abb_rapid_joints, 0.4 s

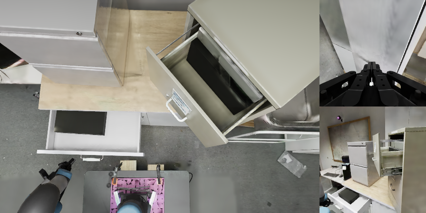R joints -112 -44 121 -142 -151 11, 240 368 -68, 73 -53 -44, 51 -1 86, 1. Camera 266 -135 1414, 20 0 -98, 1 -100 0
MoveAbsJ [-112.5,-44.3,121.2,-141.9,-151.0,11.4], vmax, fine, tool0;
g_MoveTo 1.1;

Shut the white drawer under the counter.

MoveAbsJ [-113.7,-41.5,120.5,-146.6,-151.8,8.8], vmax, fine, tool0;
g_MoveTo 0.0;
